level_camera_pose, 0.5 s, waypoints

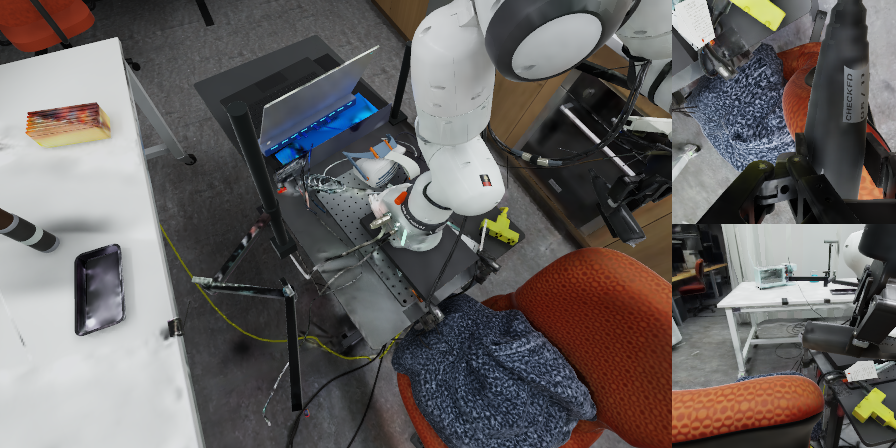R 619 606 345, -11 97 -19, 99 13 8, 44. Camera 847, 0 89 45, 100 0 0
R655651336489597481599513508044

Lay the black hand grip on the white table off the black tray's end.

R635639291491598485599511510005
